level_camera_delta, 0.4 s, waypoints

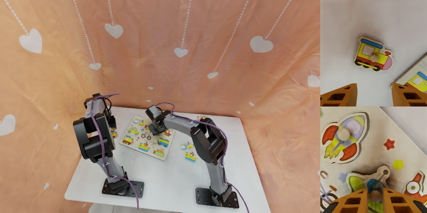R 1 783 439, -13 95 28, 91 1 41, 11. L -276 735 416, 1 100 0, 95 -1 30, 33. Camera 811, 2 78 63, 100 -3 0

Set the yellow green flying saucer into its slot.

R502508499499500498489 L500500500500500500501
